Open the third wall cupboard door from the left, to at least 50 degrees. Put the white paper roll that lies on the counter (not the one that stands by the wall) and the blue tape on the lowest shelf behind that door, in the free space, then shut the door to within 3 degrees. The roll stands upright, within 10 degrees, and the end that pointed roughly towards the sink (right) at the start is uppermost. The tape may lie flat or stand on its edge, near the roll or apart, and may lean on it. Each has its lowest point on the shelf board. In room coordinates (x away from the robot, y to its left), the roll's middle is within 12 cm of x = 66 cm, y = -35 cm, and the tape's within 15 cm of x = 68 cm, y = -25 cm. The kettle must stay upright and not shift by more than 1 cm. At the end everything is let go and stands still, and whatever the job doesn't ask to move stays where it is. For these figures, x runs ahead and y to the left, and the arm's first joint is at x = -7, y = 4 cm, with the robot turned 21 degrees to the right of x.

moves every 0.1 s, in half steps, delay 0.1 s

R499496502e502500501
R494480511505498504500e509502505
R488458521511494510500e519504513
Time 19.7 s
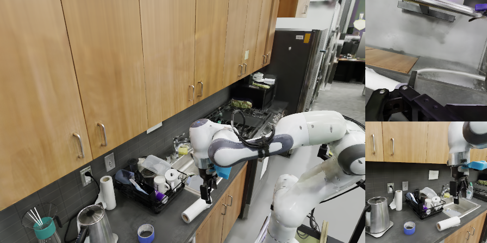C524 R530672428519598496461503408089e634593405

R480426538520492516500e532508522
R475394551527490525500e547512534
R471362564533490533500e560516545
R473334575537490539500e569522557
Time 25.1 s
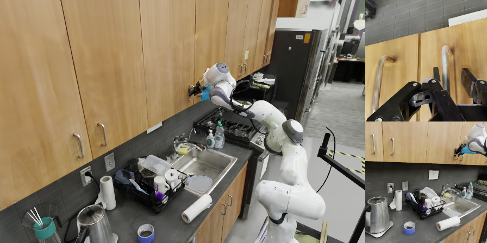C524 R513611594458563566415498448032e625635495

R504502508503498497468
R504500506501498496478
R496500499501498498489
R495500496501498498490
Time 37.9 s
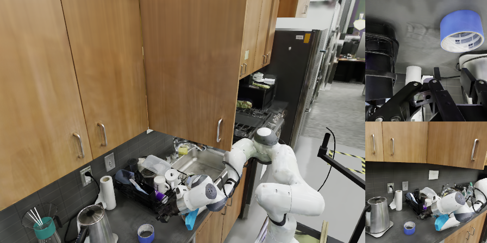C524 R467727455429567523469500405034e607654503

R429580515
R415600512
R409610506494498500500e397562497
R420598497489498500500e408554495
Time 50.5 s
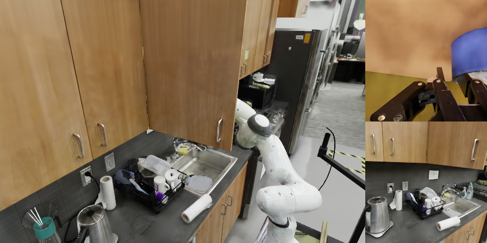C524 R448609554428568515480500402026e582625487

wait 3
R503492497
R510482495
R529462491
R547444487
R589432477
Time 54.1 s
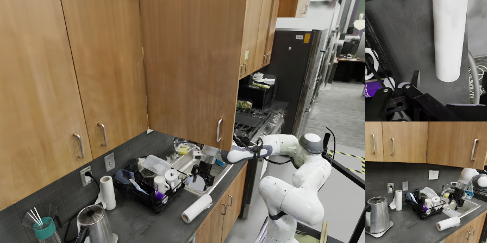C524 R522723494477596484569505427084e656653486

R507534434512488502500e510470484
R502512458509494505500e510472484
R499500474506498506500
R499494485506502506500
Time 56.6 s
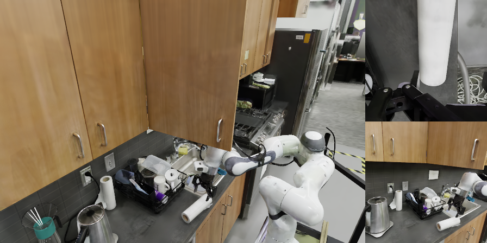C524 R523729487477597490572510432084e656650485

R475600521
R472610518495496502500
R471606511495496502500
R471602509495496502500
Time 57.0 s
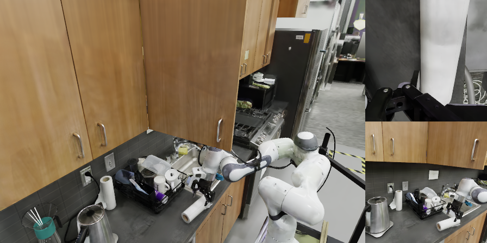C524 R522743490478597489573509432084e652654489

R475582506496498505500
R477568505e471522521
R482550502e478512515
R488540504
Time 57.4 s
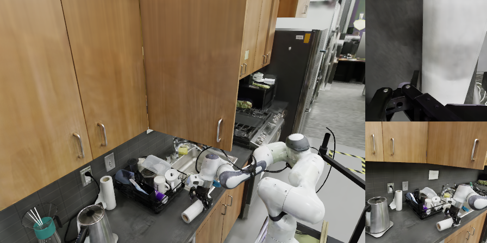C524 R519754489477597488574509433084e648658492

R494528506
R495518509
R497512508
R497508508
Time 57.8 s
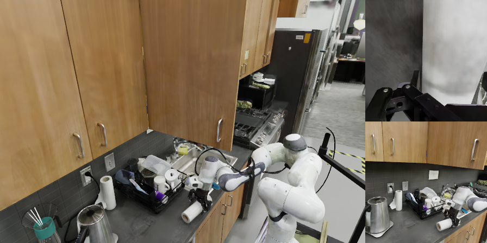C524 R518756489477597488574509433084e646659493

R497508508
R497508508
R500508506500500500460
R501506504500500500460
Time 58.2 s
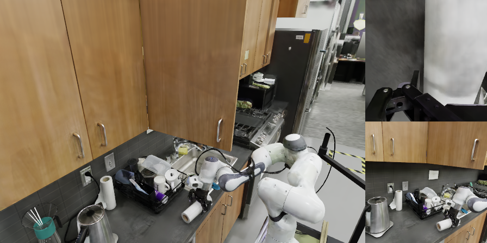C524 R518757490476596487573509433081e646659493

R499502502500500500460
R499500502500500500460
R502500501501500498460
R502500501501500498460
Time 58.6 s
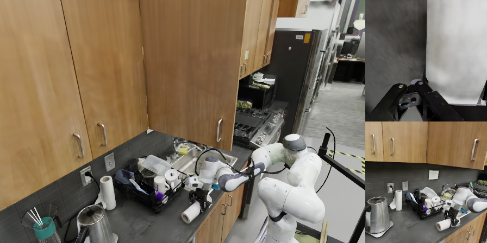C524 R517757490476596487573509433061e646659493

R502500501501500498460
hold
hold
R504500499
R504500499
R504500499
R504500499
R504500499
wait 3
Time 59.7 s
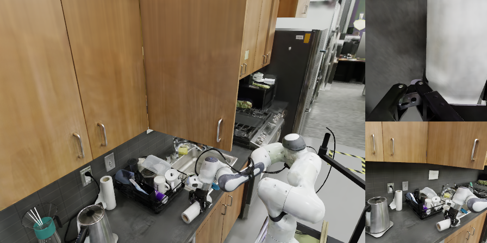C524 R518757490477597488573509433061e646658493

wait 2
R503484497
R506470494
R511432493
R515394493502498501490
R518368502506496502490
R521360512510494501490
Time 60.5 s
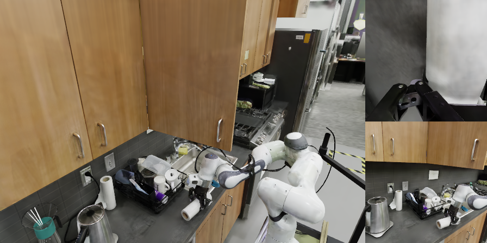C524 R517747490476596489573510432061e647654492

R513390530516490504490
R501420545522486504490
R487446566528482506490
R475458580533478508490
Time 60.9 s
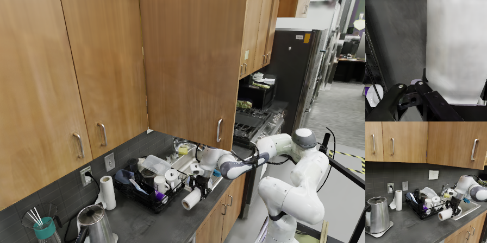C524 R517733495475597497575518436061e650647488

R468436601542472513490
R463408610548464519490
R465376611551460523490
R474356608554458526490
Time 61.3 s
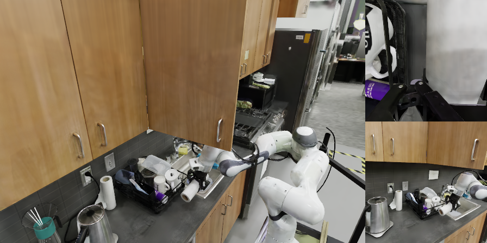C524 R513724509468594514581534453061e651644487

R487344602554458526490
R493340595553458523490
R493334585552458521490
R488330576553458519490
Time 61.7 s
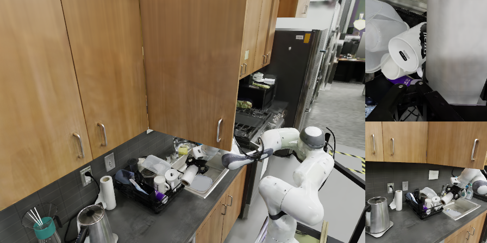C524 R511703523455584529583552480061e655641482

R480326567554460515490
R474326561553462513490
R470324555554464509490
R468322552555464507490
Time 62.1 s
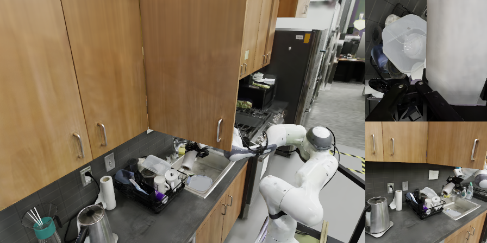C524 R507679531445573540582557510061e657639479

R466320547556466505490e490502509
R462320546554466502490e482498515
R457320542555468501490
R455320541555468501490
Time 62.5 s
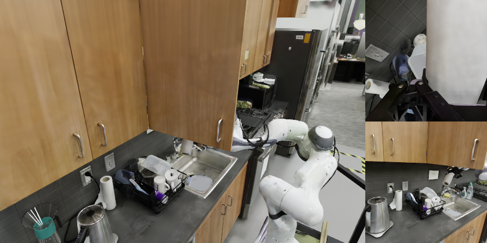C524 R502655536437561549578551537061e655636480

R454320539558470499490
R454318539558472498490
R455318537559472496490
R455316537559474496490
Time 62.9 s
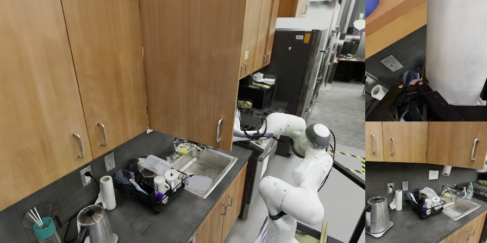C524 R495631540431548554571536560061e650633482

R455316537557476495490
R456318535557476495490
R459332532553480495490
R464348530548482496490
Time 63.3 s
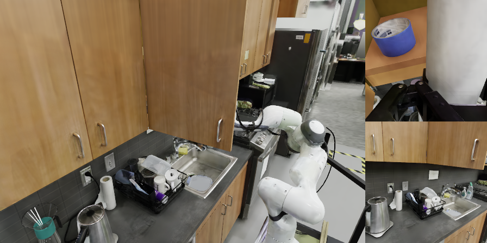C524 R488607543425536556564516575061e643628484

R473380527537486498490
R482404526529490497490
R494436521519494500490
R502456518512496502490
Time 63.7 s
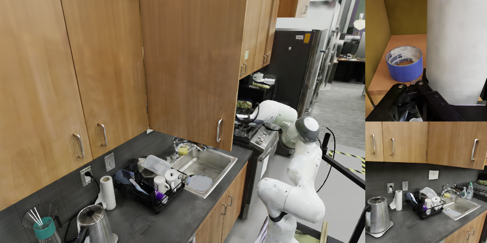C524 R484594544423529557560502580061e637625485

R505470515508498503490
R508476513
R508478513
R509478512
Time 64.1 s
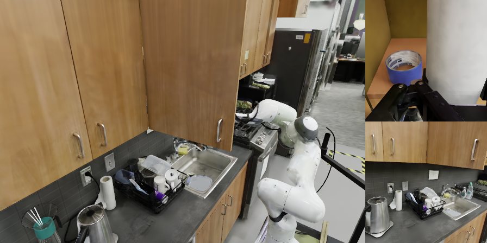C524 R484593545423528557560501580061e636625485

R507482511
R504488506
R503494503
hold
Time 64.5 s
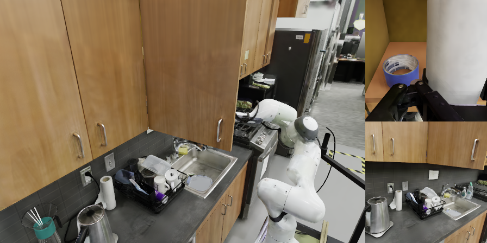C524 R485590547422526557560500580061e636625485

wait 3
R487502506
R475502517
R448504539
R424508558
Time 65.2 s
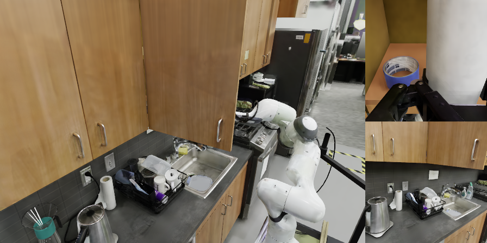C524 R483590547422526557559500581061e632625487

R403512574
R393510580
R398510578500500500490
R410508574
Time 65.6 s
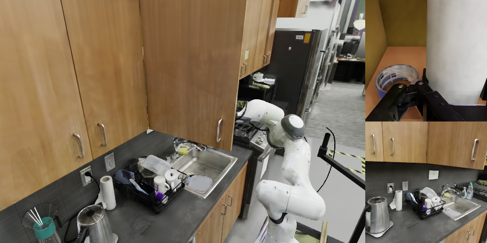C524 R468594557421527555558501582061e620627491

R435504562
R456502552
R476502538
R487508529
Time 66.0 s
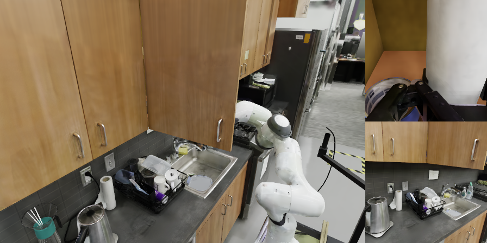C524 R459597563421528555558501582061e609629494

R496508522
R500506517
R503506514
R504504512
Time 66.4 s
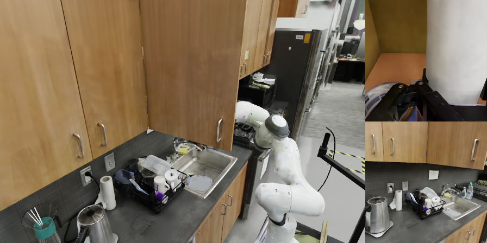C524 R458597564421527556558501582061e607629494

R504504512
R504504512
R503504510
R504504508
R502504505500502500517
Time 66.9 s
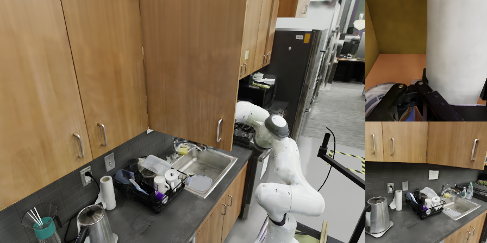C524 R458597566421526556558501581061e607629494

R501504503500502500517
R501504503498502499517
R501500498500502500511
R500490494
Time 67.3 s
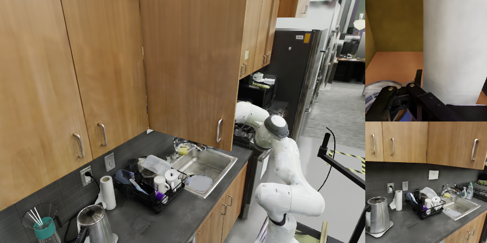C524 R458599567422527556559501581078e607629494

R501486492
R501486492
R500488494
R502490494
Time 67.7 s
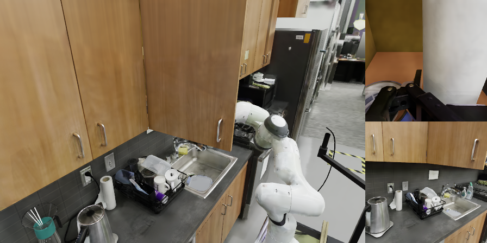C524 R458598566422527557559501581078e607629494

R503494499
hold
R504502501
R503502503
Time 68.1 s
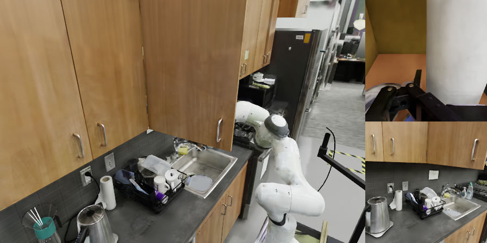C524 R458597566422526557559501581078e607629494

R503502503
R503502503
R504502501
hold
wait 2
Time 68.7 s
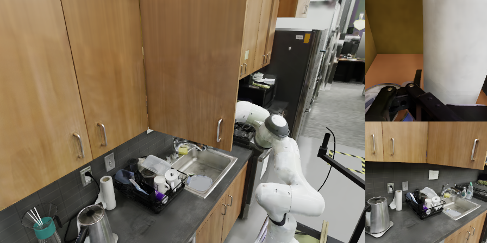C524 R458597566422526557559501581078e607628494

hold
hold
R499502497
R499502497
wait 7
R508500494
R517498489
R528496482
R536494477
R557494461
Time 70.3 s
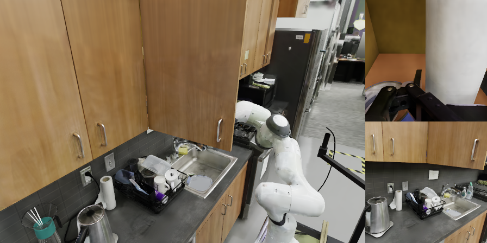C524 R460596564422526557559500581078e611628493

R574494448
R589504441
R598516440498504495500
R603552461501510490460
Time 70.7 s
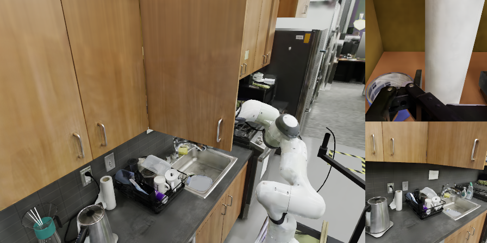C524 R471593557422524557559500581078e622626491

R605582480505516485460
R605616508511524481460
R606634525515530476460
R605646540516534474460
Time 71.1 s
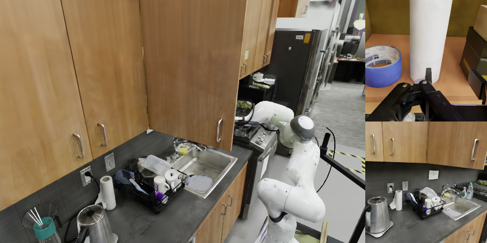C524 R487604557429526566566491575043e637625485

R601652549518534473460
R596654558518536473467
R595654562519536471477
R592652563519538471488
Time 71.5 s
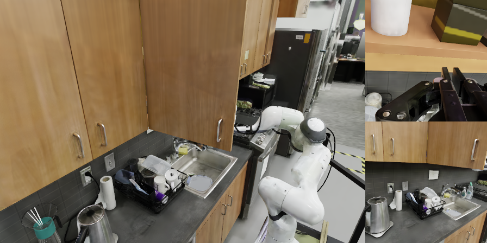C524 R502625564445527579575474561002e646625480

R592650563521538471500
R592652556522540469500
R595654549522540469500
R594656529522540469500
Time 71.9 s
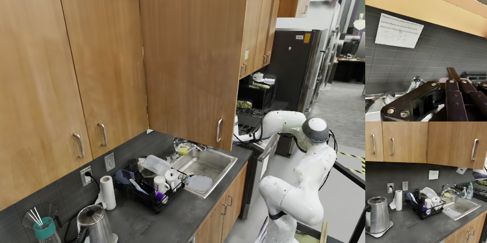C524 R515646571464524590579457543000e649623476

R593656512522542469500e456436476
R584646479518538473500e444428473
R574636452518536474500
R552610415514530479500
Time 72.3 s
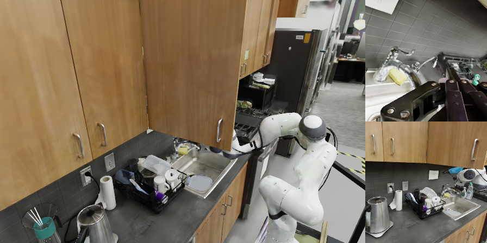C524 R526669569484521596579445526000e645618475

R536590388511526483500
R519566364507520487500e426438480
R510552353501518490500e428444481
R502528346500516494500
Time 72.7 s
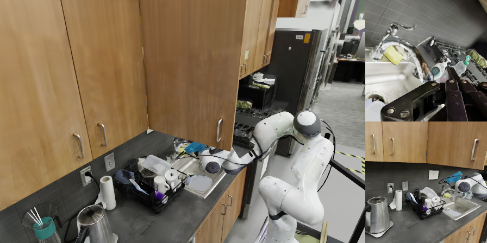C524 R528681549493519598578439517000e637612473

R498512344500514494500
R493490347499510496500
R491474348499508496500
R487452357499506496500e457472484
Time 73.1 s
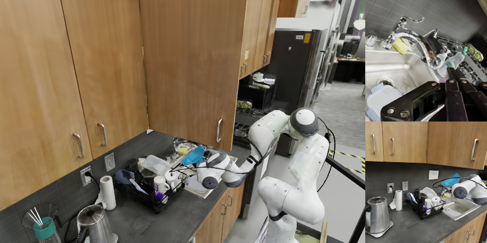C524 R524680523495519598577438515000e630607472

R485436363501506496500e459474483
R481416374503502497500
R481404383503500497500
R478392394504498495500
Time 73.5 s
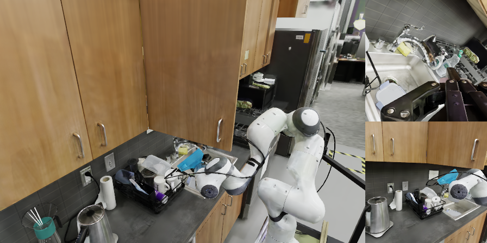C524 R520667502493516599577438515000e625604469

R477382405502498494500
R473372416501496492500
R471368420498496493500
R474370429498496493500
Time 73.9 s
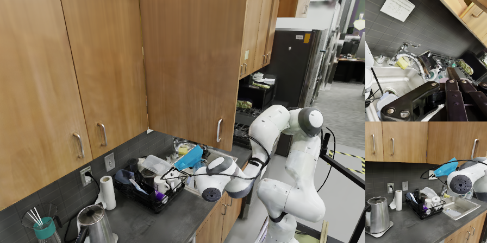C524 R515647486488509599577437515000e623601467

R477372434496496492500
R485390452497496490500
R491406467495496490500
R503436492493498491500
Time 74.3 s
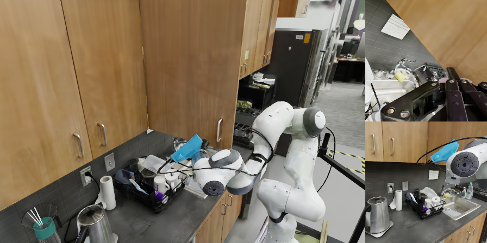C524 R511628476484505599576437515000e622600466

R512460515493500491500e526518518
R512484519492500493500e521518518
R510496520492502493500
R505502515494500494500
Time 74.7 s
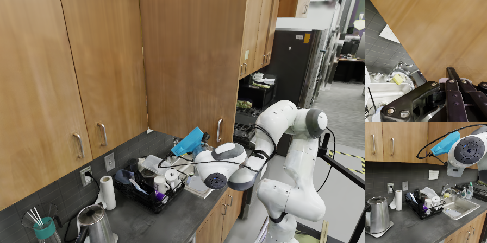C524 R512622477484506599575436516000e624601466

R502504511494500494500
R501504509496500492500
R501504509496500492500
R499504508496500494500
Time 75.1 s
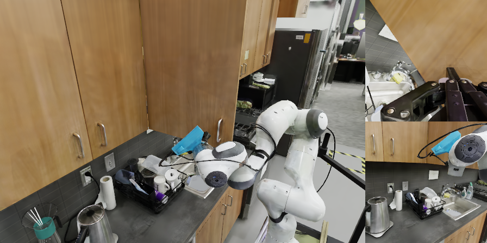C524 R513622477484506599574435516000e625602467

R499504508
R498504506
R497504503
R496506501
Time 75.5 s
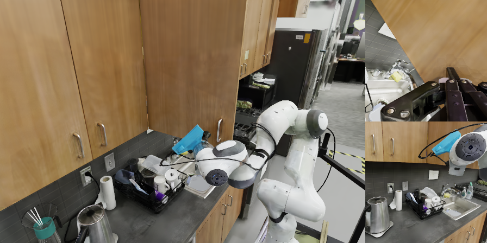C524 R513622478484507599573434517000e625602468

R494506500
R494504500
R496504499
hold
